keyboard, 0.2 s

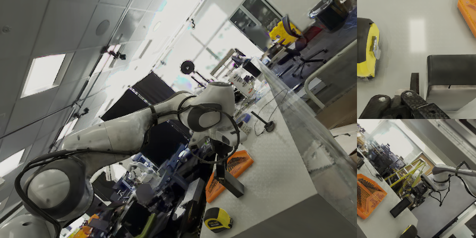R -106 312 736, -64 71 30, 43 0 90, 70. Camera 408, -8 7 99, 66 75 0

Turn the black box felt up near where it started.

> x41
